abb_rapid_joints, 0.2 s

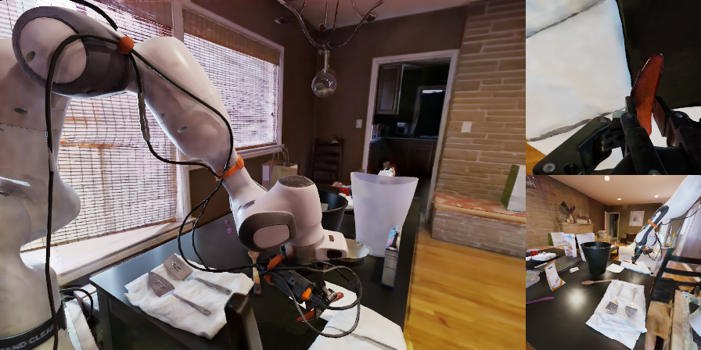R joints -55 22 20 -130 -4 163 -26, 495 -320 102, 22 -4 -97, 13 99 -1, 24. Camera 19 -610 556, 69 69 -21, 71 -71 1
MoveAbsJ [-54.9,22.2,19.8,-130.0,-4.2,162.8,-25.5], vmax, fine, tool0;
g_MoveTo 24.5;

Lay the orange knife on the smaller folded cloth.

MoveAbsJ [-59.7,25.5,22.3,-123.1,-2.5,159.3,-33.0], vmax, fine, tool0;
g_MoveTo 0.4;
